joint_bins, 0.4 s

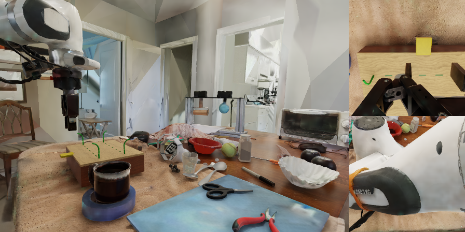R joints 18 -20 18 -162 4 142 36, 301 201 145, 1 -4 -100, 8 100 -4, 55. Camera 166 -401 233, 68 73 -9, 74 -68 3

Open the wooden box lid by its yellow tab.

116 140 149 110 108 170 155 164
